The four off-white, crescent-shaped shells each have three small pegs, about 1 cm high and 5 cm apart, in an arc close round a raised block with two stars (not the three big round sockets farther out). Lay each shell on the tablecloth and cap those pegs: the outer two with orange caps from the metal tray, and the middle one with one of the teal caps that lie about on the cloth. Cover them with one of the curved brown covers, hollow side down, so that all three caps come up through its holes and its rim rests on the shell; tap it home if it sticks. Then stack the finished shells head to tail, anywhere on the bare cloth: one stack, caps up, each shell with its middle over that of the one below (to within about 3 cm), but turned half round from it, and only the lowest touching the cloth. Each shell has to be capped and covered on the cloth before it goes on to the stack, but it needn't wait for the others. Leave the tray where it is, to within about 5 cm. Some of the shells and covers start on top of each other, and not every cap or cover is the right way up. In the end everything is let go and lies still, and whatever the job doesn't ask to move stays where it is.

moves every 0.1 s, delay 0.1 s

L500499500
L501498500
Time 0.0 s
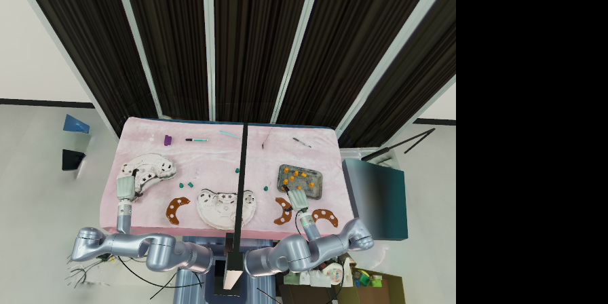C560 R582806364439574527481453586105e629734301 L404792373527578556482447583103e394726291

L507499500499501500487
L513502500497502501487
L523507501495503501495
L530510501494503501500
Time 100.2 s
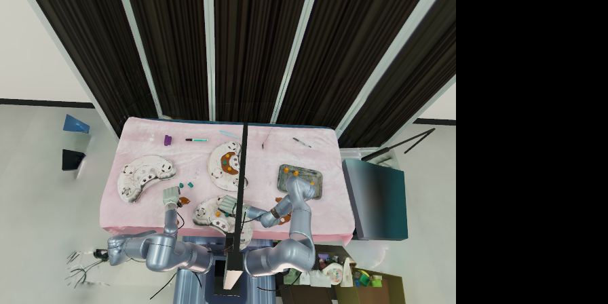C560 R512833350486593467411503546016e583732344 L449832367532594510473500596059e408760293

R500501499500500500519
R501489500500500500508
R502477501
R507479508500503501500
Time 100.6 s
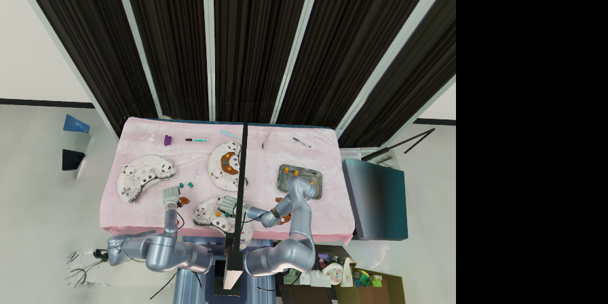C560 R513831349486593466411503546024e584731344 L449832367532594510473500596059e408760293

R513487511500506501500
R523495515500510501508
R528499518500512501508
R530502520500512501505
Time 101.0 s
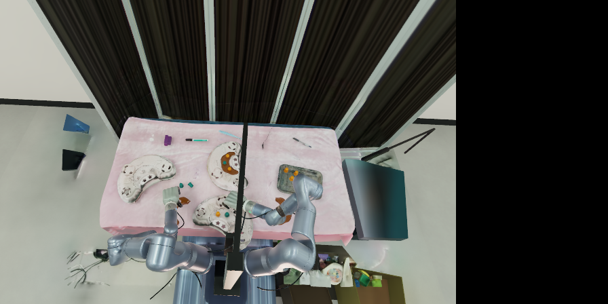C560 R519827354481593467416502554028e589726343 L449832367532594510473500596059e408760293

R529501519500512501500
R531501521500513501500
R530501521500513501500
R531502521501512501500
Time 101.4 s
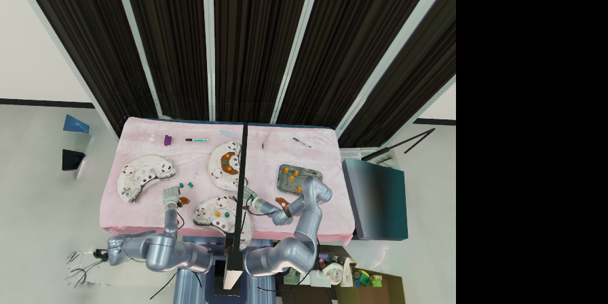C560 R531827361473592471427501568029e597726340 L449832367532594510473500596059e408760293

R530501520500512501500
R531501520500512501500
R530501521500512501500
R530501521500512501500
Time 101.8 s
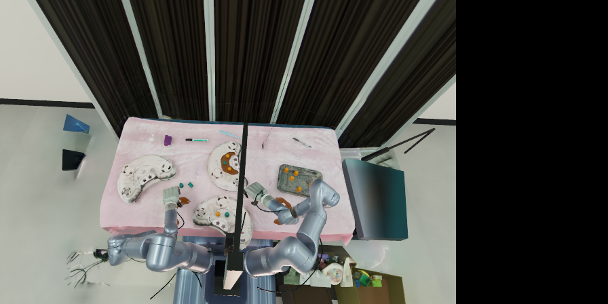C560 R543828369467591475440500580029e603726336 L449832367532594510473500596059e408760293

R529501521500512501500
R530501520500513501500
R530501520500513501500
R530501520500512501500
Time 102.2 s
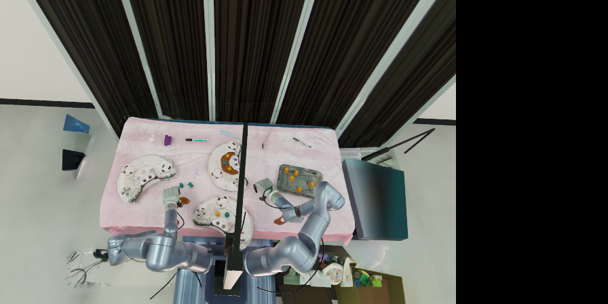C560 R555829377461590481455500589029e607726333 L449832367532594510473500596059e408760293

R530500521500512501500
R530500520500512501500
R530501520500513501500
R530501520500513501500
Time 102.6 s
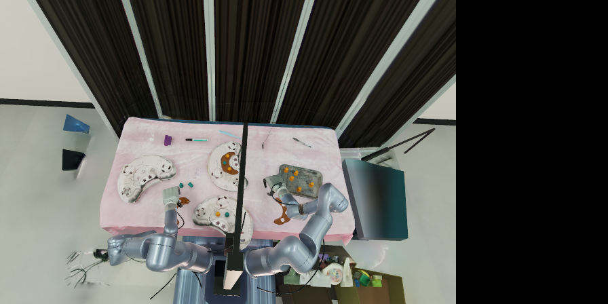C560 R568830384457590488471499596029e610726332 L449832367532594510473500596059e408760293

R529501521500512502500
R529501520500512501500
R530501520500512501500
R529500520500512502500
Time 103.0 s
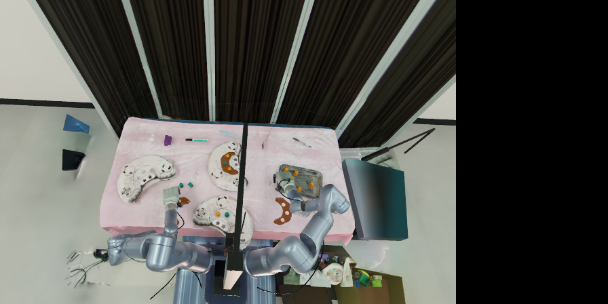C560 R580830392454589495489499599029e611726331 L449832367532594510473500596059e408760293

R529501520500512501500
R529501519500513501500
R527501519500513502500
R525500519500511502500
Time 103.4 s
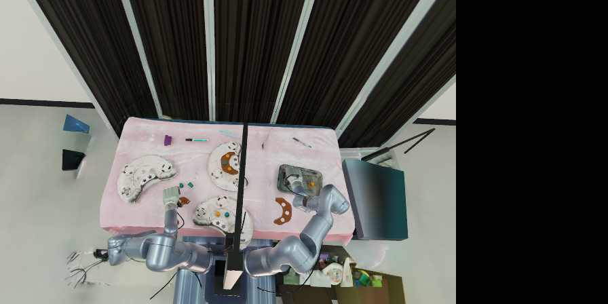C560 R593831399452588504507500600029e611727331 L449832367532594510473500596059e408760293

R521500517500509501500
R516500514500507501500
R512501510500506501500
R510502508500505501500
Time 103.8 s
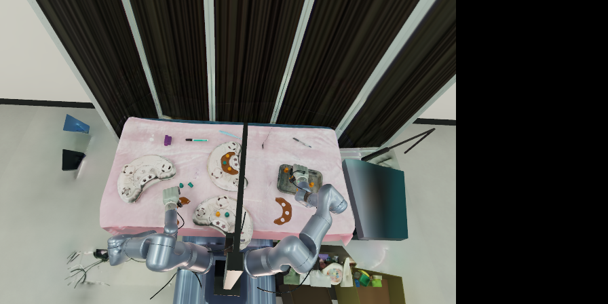C560 R602832405452587510519500598029e610728332 L449832367532594510473500596059e408760293

R508502507500504501500
R507502506500504501500
R505501505
R502503503
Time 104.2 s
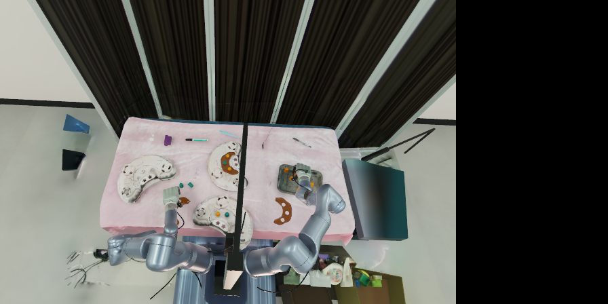C560 R605832408452587512525500597029e609730332 L449832367532594510473500596059e408760293

R501506502
R500508501500501500500
R500506501
R500503501
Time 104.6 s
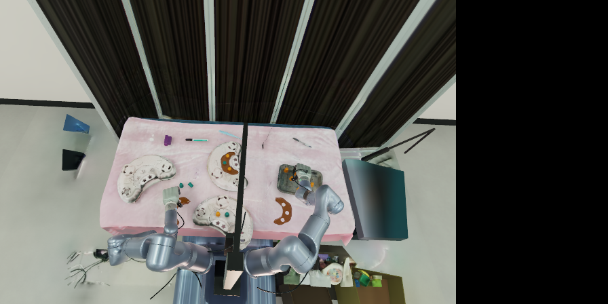C560 R606835408452587513526500597029e608732332 L449832367532594510473500596059e408760293

hold
hold
hold
R499504500
R498508499
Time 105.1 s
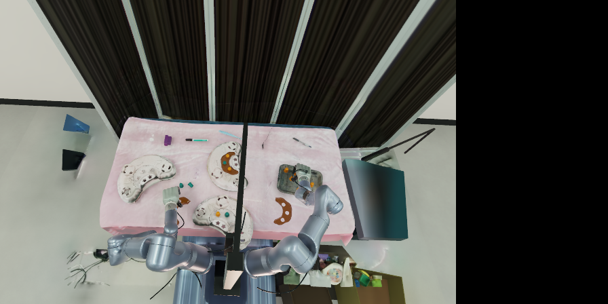C560 R606835409452587513526500597029e608733332 L449832367532594510473500596059e408760293

R497508499
R499506501
R500506501
R499507500
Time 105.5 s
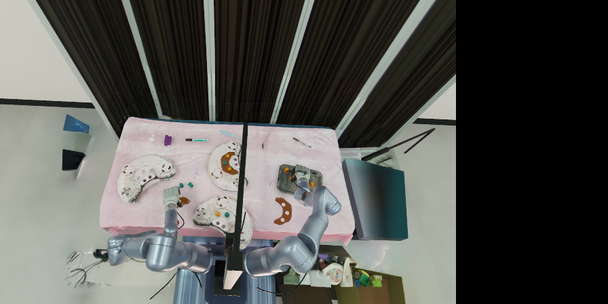C560 R606838408452587513526500597029e607736332 L449832367532594510473500596059e408760293

R499507500
R499504501
R499501501500501500478
R499500501500500500478
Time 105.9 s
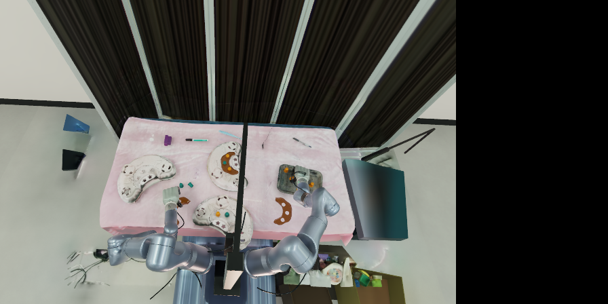C560 R606841408452587513526500596026e607738332 L449832367532594510473500596059e408760293

R499499501500500500491
hold
hold
hold
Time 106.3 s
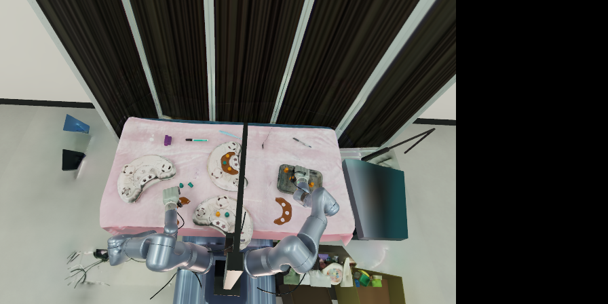C560 R606841408452587513527500596017e607737332 L449832367532594510473500596059e408760292

R500500500500500500506
hold
R499490499 L500506500
R498481498500499500500 L500512500
R492482495501496500500 L501515499
R486490489500494500500 L501514499
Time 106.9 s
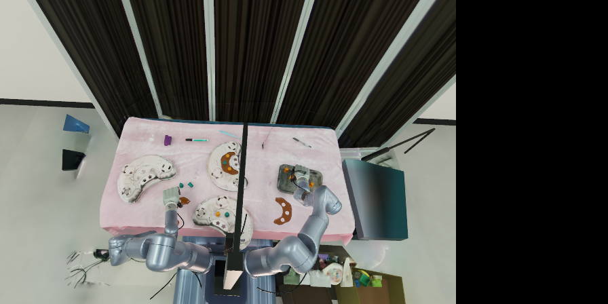C560 R604836408452587512525500597017e608734332 L448835368532594510472499596059e408762292

R478496481500492501500 L500509499500499500464
R476496479500491500500 L500503499500499500464
R474497478500490500500 L500500499500500500489
R474496479501490500500 L499500499500500500490
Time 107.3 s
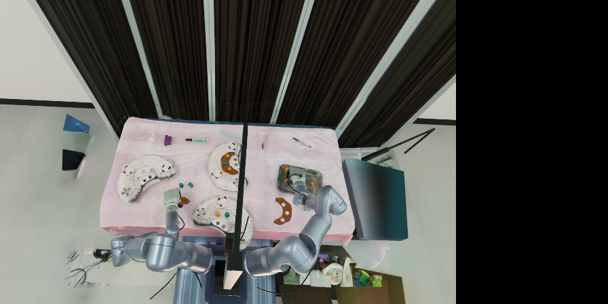C560 R595834400450587506513500599017e610730331 L449838367532594510472499596036e410763292

R475497478500490500500 L500500499500500500490
R475497477500490500500 L500500500
R475497478500490500500
R475498477500490500500
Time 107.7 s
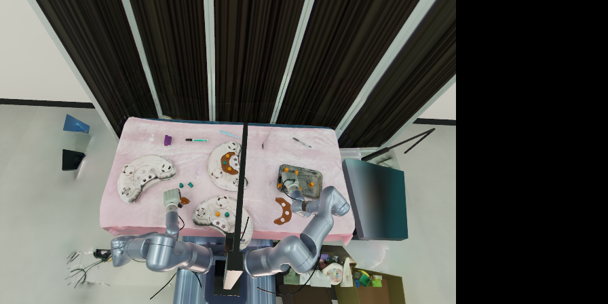C560 R584833391450587499498500600017e612729329 L449838367532594510472499596036e410763292

R474497478500490501500
R474497477500490501500
R475497478501489500500
R474497478500490500500
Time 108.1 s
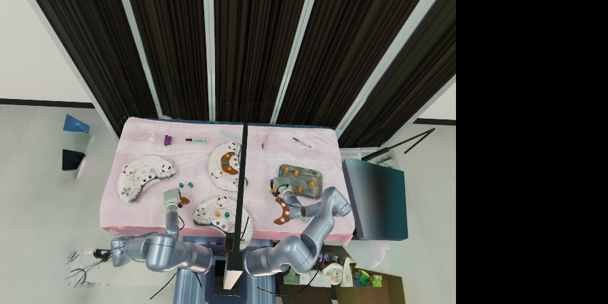C560 R573832382450586492483500599017e613728329 L449838367532594510472499596036e410763292

R474498478500490500500
R472497477500490501500
R472497477500490501500
R472497478500489501500
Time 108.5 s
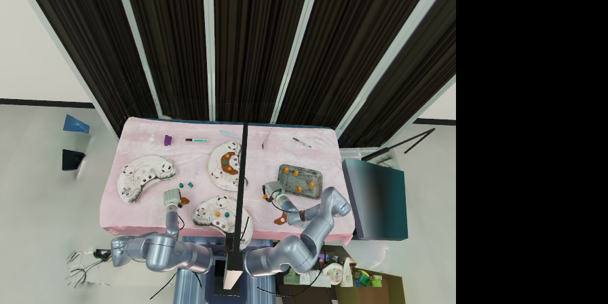C560 R562831373452587485469500595017e612729329 L449838367532594510472499596036e410763292

R471497478500489501500
R472497477500490500500
R471497477500490500500
R471497477500490501500
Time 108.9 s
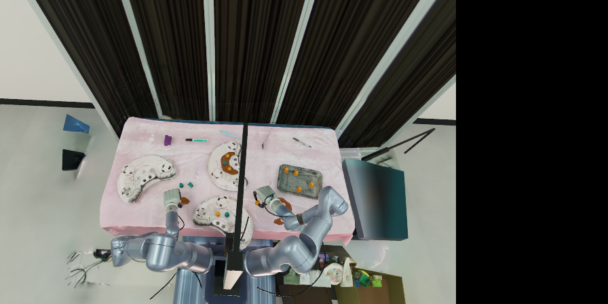C560 R551829365455587478455500589017e610730331 L449838367532594510472499596036e410763292

R472497477500489501500
R472497477500489501500
R472497478500490501500
R471497477500490501500
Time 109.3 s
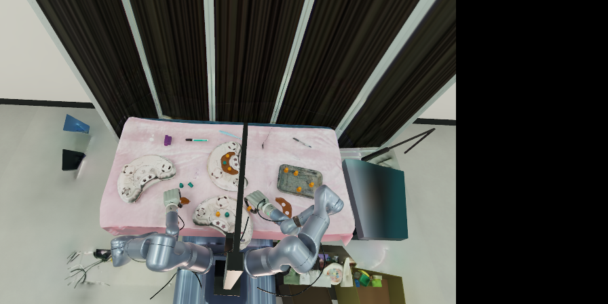C560 R540828356459587472442499582017e607732333 L449838367532594510472500596036e410763292

R471497477500490501500
R472497477500490501500
R474497478499490500500
R478497481499492500500
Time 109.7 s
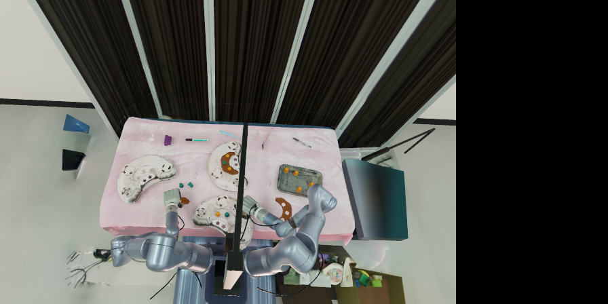C560 R529827347463587466431499572017e603735336 L449838367532594510472500596036e410763292

R482498485500494501500
R485500489500495501500
R487501491500496501500
R489501493500496501500
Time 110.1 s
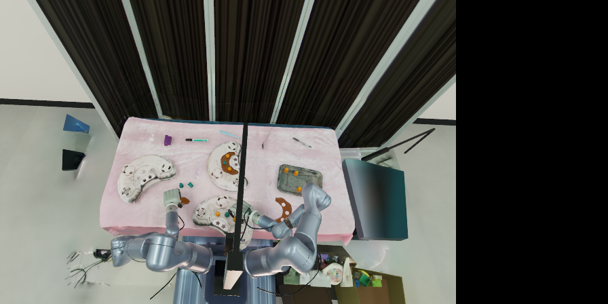C560 R522827341466586463425499566017e598736338 L449838367532594510472500596036e410763292

R492501496
R495503498
R497505499
R499507501
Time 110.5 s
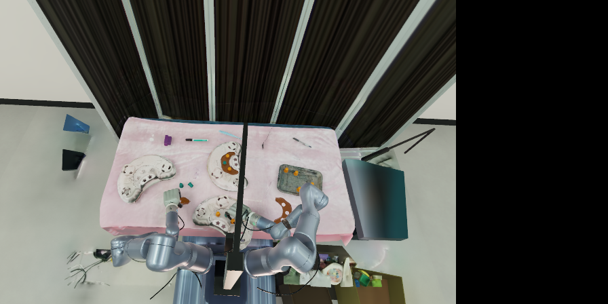C560 R519828339467586462423498564017e597738338 L449838367532594510472500596036e410763292

R499507500
R499507499
R499504499
hold
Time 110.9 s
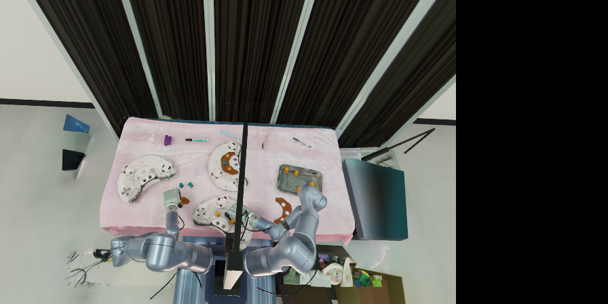C560 R519830339467586462423498564017e596740338 L449838367532594510472500596036e410763292

hold
hold
R500502500
R500503500
R501504500
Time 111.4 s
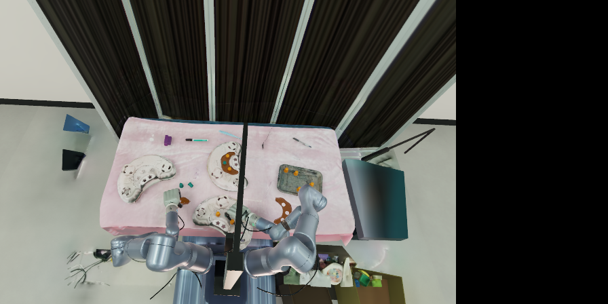C560 R519831339466586462423498564017e596741338 L449838367532594510472500596036e410763292

R500504500
R500505500
R500505500
R500503500
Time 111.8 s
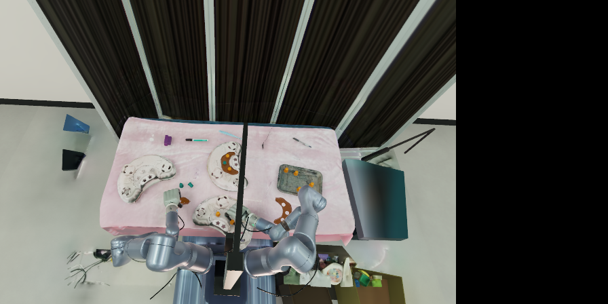C560 R519833339466586462423498564017e596742337 L449838367532594510472500596036e410763292

hold
hold
hold
L500486500
L500471499
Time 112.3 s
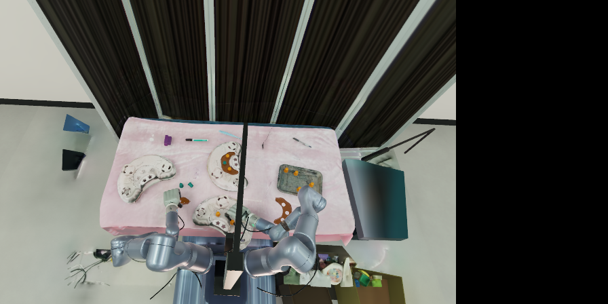C560 R519833339466586462423498564017e596743337 L449837367532594510472500596036e409762292

L506471498500504500490
L512478495500509500490
R500502500 L521487491500515500490
R500503500 L526495489500518500490
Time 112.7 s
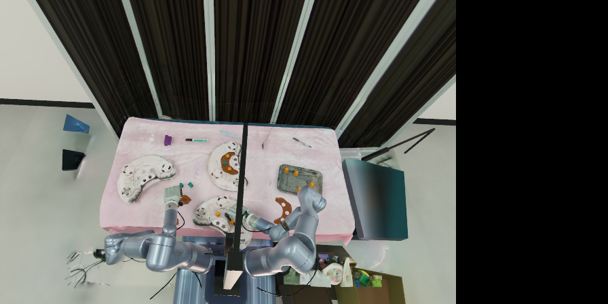C560 R519833339466586462423498564017e596743337 L453827366533594507481499598036e405757293

R500502500500499500517 L528499488500519500490
R501501500500499500517 L528498489500519500490
R502488500500499499508 L528498489500520500490e494484513
R503476501 L528499489500520500490
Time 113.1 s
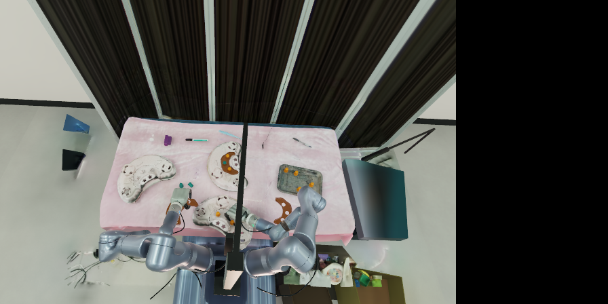C560 R519833339467586461422499563024e597742337 L464826361534594498508499600036e402751295

R510475503504494500540 L527500489500520501490
R520482504507489499540 L528499489500519500490
R528489503508487497540 L528499489500519500490
R529491502509485498540 L527500488500519501490
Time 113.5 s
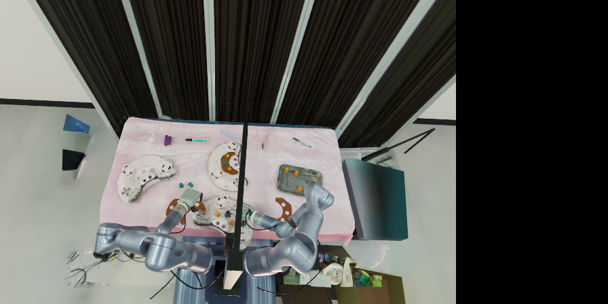C560 R524825339472589463416496554065e601732337 L476825357532594489536499593036e401746301

R530493503510484498527 L527500489500519501490
R531494504510484497511 L527499489500520500490
R531493504510484497500 L527499489500520500490
R531492504510484497500 L527499490500519501490
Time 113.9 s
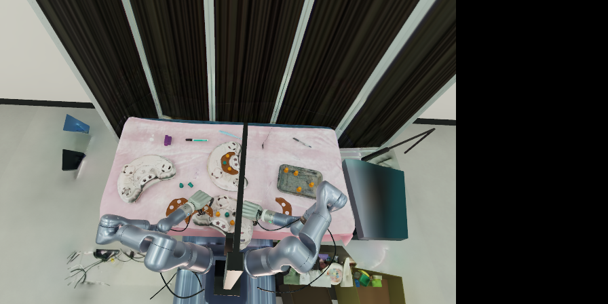C560 R535822340481593469406492534097e608722333 L487825352528594480560499580036e402743308

R530492504510484497500 L528498490500519500490
R529492505510484497500 L528498490500519500490
R529492504510484498500 L528499489500519500490
R529492504510484498500 L529499488500520500490
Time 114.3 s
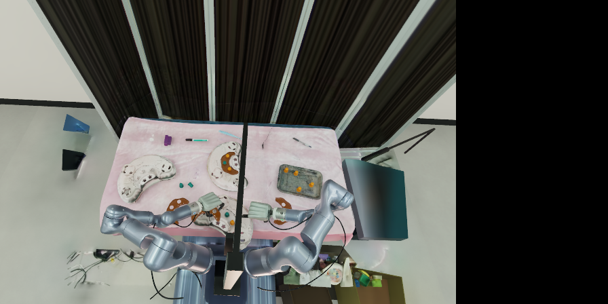C560 R548819340491597478401493511097e609715331 L498824348521594473580500561036e406741316

R529491503510484498500 L528499489500520500490
R528491504510484498500 L529498489500519500490
R527492503509485498500 L528499489500518500490
R524493503508487498500 L525499490500517500490
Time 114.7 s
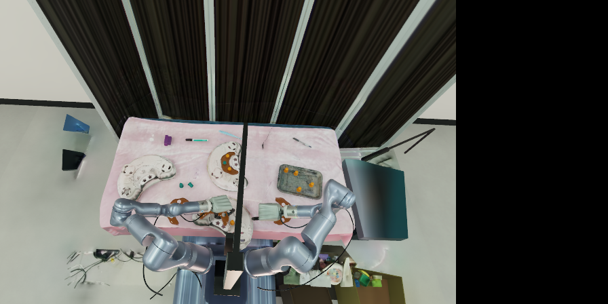C560 R559816341497600491401496487097e610712330 L510823343513594469593500536036e411743323

R517494502505490499500 L518499493500512500490
R512497501503493499500 L515500494500509499490
R509499500503495499500 L513502495500508500490e509515500
R507500500503496500500 L511502495500507500490
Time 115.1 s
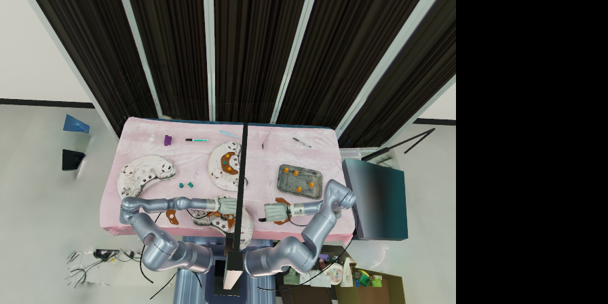C560 R566814342500600497403499475097e610711330 L517823340507594467598500520036e416748326

R505500500 L506503498501506500490
R503502499 L504504498
R501504499 L502506498e503504500
R500505499500499500500 L501507498e502504499
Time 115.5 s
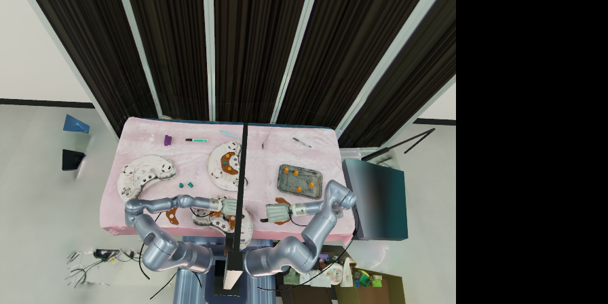C560 R568815342500600500404500472097e610712330 L519825339505594467599499514036e419752325

R500505500 L501508499500500500490
R500504500 L501507499
R500502500 L501504499
hold
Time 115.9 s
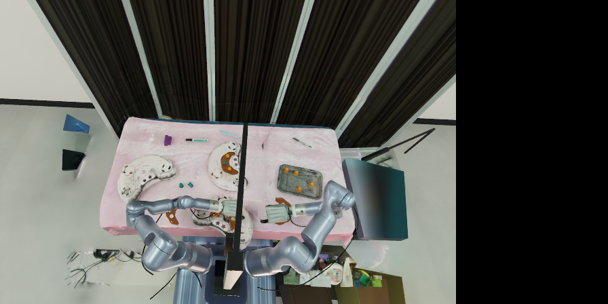C560 R568817342500600499404500471097e610714330 L520827339505594467599499513036e420754325

hold
hold
L499502498499500501490
L499504496499501502490
L499507497
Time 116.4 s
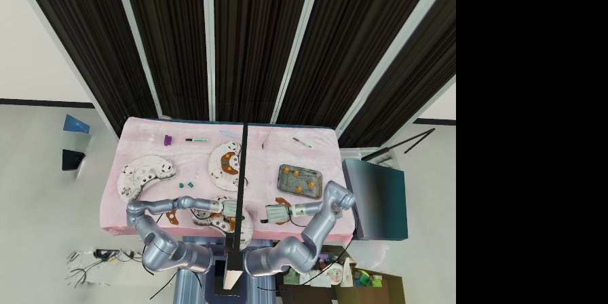C560 R568817342500600499404500471097e610714330 L520828338504594466599500513036e420754325

L499508500
L500506499
L500504499
L500506500
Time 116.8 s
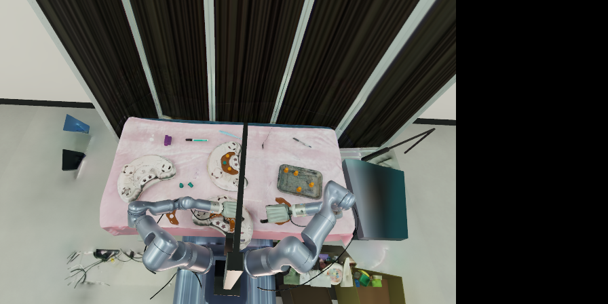C560 R568817342500600500404500471097e610714330 L520830338503594466599501512036e421755325

L500506500
L500505498
L500504497
L500503498500499500520
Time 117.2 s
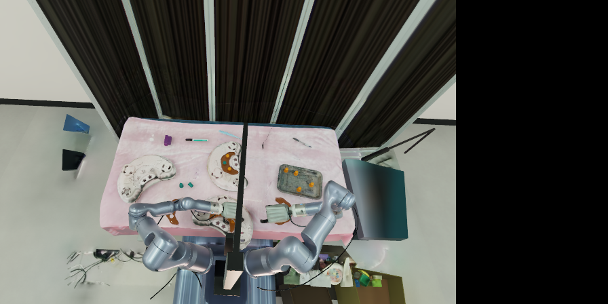C560 R568817342500600500404500471097e610714330 L519833338503594467599501512036e421757323

L500501499500500500520
L500500499500500500511
L500500499500500500505
hold
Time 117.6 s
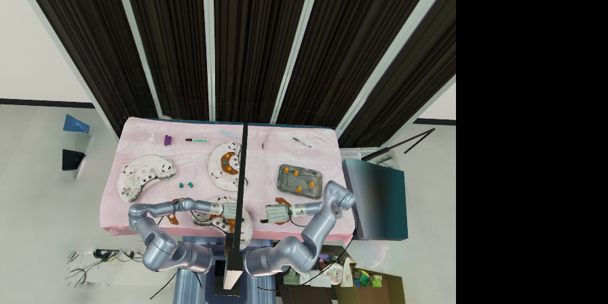C560 R568817342500600500404500471097e610714330 L519833338503594467599501513045e421758323

hold
hold
L498487500
L497475501500499500500
L490479507501496500500
